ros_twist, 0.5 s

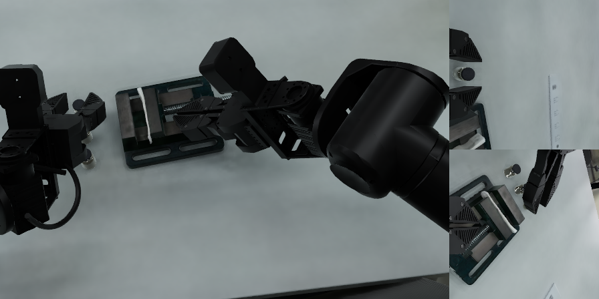R 566 39 47, 41 61 -68, 83 -56 1, 5. L 617 200 39, 76 -8 -64, -10 -99 0, 36. Camera 157 28 771, 44 -5 -90, -12 -99 0

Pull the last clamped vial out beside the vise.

right_twist: {linear: {x: -0.031, y: -0.046, z: 0.089}, angular: {x: 0.00, y: 0.00, z: 0.01}}
right_gripper: {position: 0.030}
left_twist: {linear: {x: -0.046, y: -0.004, z: 0.107}, angular: {x: 0.00, y: 0.01, z: 0.00}}
left_gripper: {position: 0.036}
